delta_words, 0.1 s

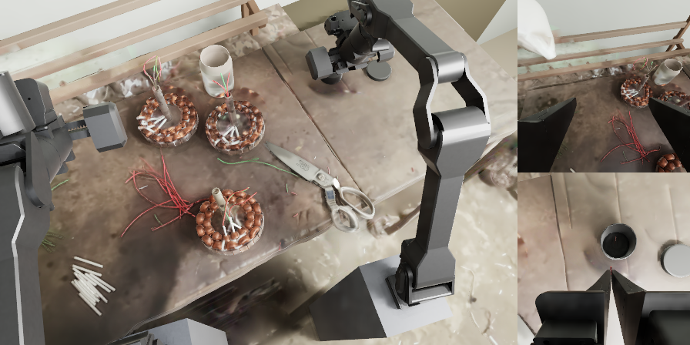R 185 678 583, -12 94 32, 95 1 32, 0. L -297 476 303, -22 63 74, 96 1 28, 86. Camera 763, 0 91 42, 100 0 0

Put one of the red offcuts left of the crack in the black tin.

R left 1 down 7 away 34 tipaway 2 cw 7 close 1 L right 0 tipaway 0
